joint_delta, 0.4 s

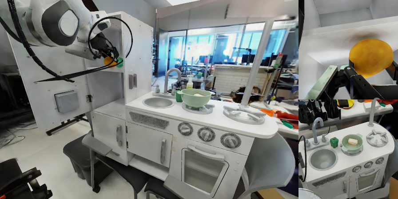R joints 8 22 11 -116 0 191 9, 744 251 200, 76 29 -58, -23 96 19, 56. Camera 349 -269 209, 77 55 -32, 59 -81 2

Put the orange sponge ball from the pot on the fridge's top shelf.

R505557497569485514488459
